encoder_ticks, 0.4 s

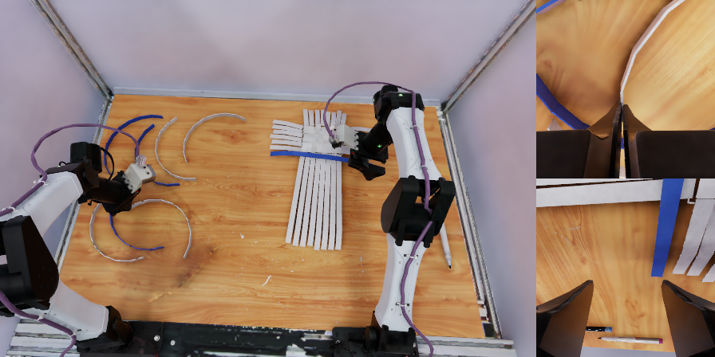R joints -3 142 133 -86 -12 -85, 455 -324 58, -8 22 -97, 99 -13 -11, 69. L joints 12 105 64 -41 17 63, 331 354 22, 20 -26 -95, -79 -62 0, 1. Camera 49 -48 855, 41 1 -91, 2 -100 0
2014,3668,3564,1072,1907,1077,69,2185,3238,2779,1586,2243,2763,1

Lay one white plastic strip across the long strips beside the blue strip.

2044,3509,3326,1220,1714,1183,70,2170,3189,2855,1484,2255,2741,0
